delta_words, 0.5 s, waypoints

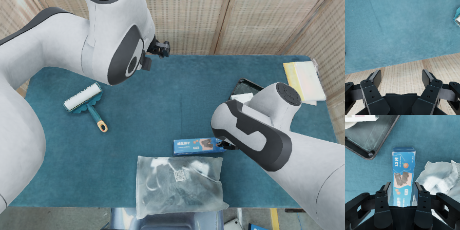R 180 732 208, -27 96 -4, 10 -1 -99, 40. L -67 505 408, 8 92 37, -97 -1 23, 70. Camera 863, 1 93 37, 100 -1 0

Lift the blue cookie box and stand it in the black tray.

R right 25 down 33 away 4 cw 2 tipleft 4 open 31 L tipaway 0 open 1
